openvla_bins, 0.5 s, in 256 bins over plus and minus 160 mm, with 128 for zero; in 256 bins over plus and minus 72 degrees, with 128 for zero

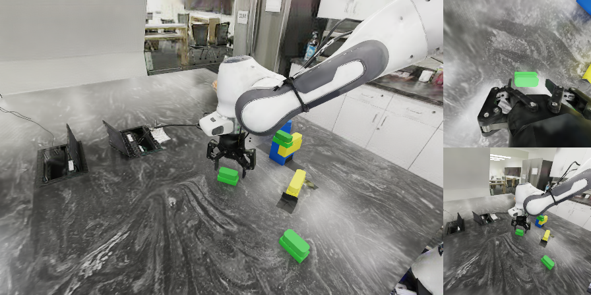R 27 81 673, -2 82 58, 93 23 -28, 88. Camera 488, 4 -81 -58

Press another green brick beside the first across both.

128 132 130 128 128 128 254
